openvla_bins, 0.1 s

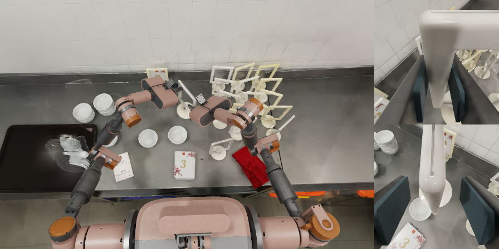R 34 -87 955, -45 -28 85, 80 -56 23, 43. L -32 -166 990, 67 -31 68, 60 75 -26, 16. Camera 1277, 0 -39 -92

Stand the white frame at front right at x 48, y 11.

135 133 121 128 128 128 143 128 128 128 128 128 128 27
